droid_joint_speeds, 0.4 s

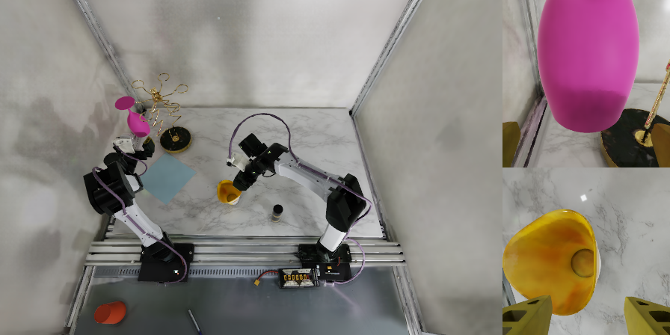R joints 47 99 83 -50 -18 -15, 244 29 150, 4 50 -87, 91 -38 -17, 48. L joints 34 108 39 67 34 1, 439 469 152, 100 -3 -3, -3 -100 2, 89. Camera -159 -6 948, 50 -1 -87, 0 -100 1

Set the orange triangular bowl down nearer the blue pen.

[0.10, 0.16, -0.11, 0.32, 0.09, 0.03, 0.49, -0.13, 0.19, 0.36, -0.13, -0.08, -0.02, 0.05]
